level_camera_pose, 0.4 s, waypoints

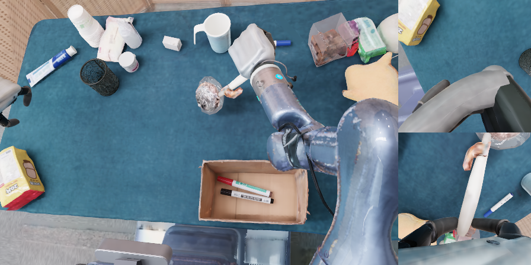R 24 642 353, 17 98 12, -57 0 82, 17, tips -11 101 111, -31 118 141, -34 76 91, -46 75 79, -60 76 58. L -570 619 267, -4 100 -9, 35 10 93, 38, tips 3 93 118, 20 133 139, 25 79 87, 42 76 78, 55 79 64. Camera 859, -18 94 29, 98 18 0
R506661338517598512443500582017t500500500i500500500m500500500r500500500l500500500 L357655317496600491535510593038t500500500i500500500m500500500r500500500l500500500

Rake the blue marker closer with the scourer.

R516659346523596517451497587000 L357655317496600491535510593044t500500499i500499500
